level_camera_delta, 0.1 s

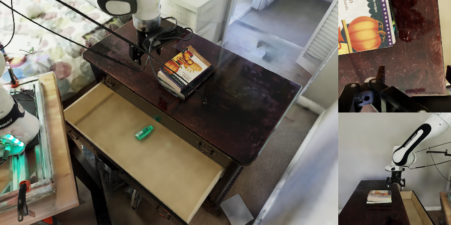R -79 631 687, -4 99 10, -80 3 -59, 88. Camera 771, 0 83 56, 100 0 0

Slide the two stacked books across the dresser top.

R535501544489492492500
